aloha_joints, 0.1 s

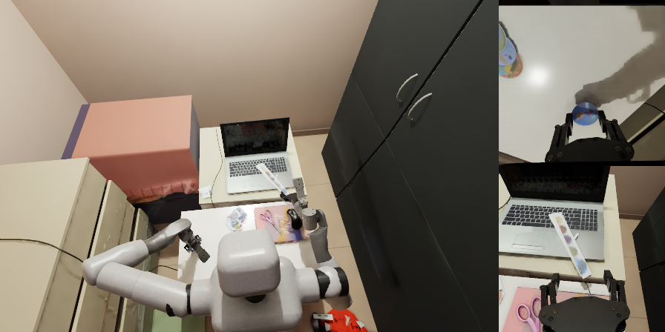R joints -7 20 -2 -126 29 61 -12, 470 -228 179, 82 11 -57, 14 -99 1, 72. L joints -96 69 131 -119 14 4 -58, 283 279 40, 0 -1 -100, -65 76 -1, 44. Camera -93 9 1322, 54 -4 -84, -10 -99 -2
[-1.676, 1.201, 2.291, -2.081, 0.246, 0.079, -1.017, 0.60, -0.127, 0.348, -0.027, -2.194, 0.511, 1.068, -0.204, 1.00]

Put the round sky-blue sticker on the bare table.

[-1.659, 1.269, 2.267, -2.031, 0.275, 0.010, -1.023, 0.53, -0.127, 0.348, -0.027, -2.194, 0.511, 1.068, -0.204, 1.00]
